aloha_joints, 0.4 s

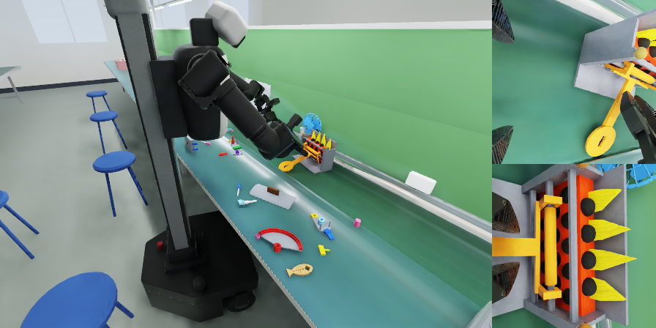R joints 135 -159 -100 -91 -79 10 -63, 523 27 61, 76 8 -64, 11 -99 0, 34. L joints 115 111 86 -89 48 8 -37, 458 263 65, 23 -62 -75, -93 -37 2, 92. Camera -78 -940 647, 23 83 -51, 96 -27 0
[2.014, 1.937, 1.494, -1.551, 0.832, 0.133, -0.641, 1.00, 2.348, -2.783, -1.747, -1.597, -1.380, 0.172, -1.103, 0.37]

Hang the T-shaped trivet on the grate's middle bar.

[2.014, 1.937, 1.494, -1.551, 0.832, 0.133, -0.641, 1.00, 2.356, -2.796, -1.741, -1.557, -1.371, 0.160, -1.074, 0.39]
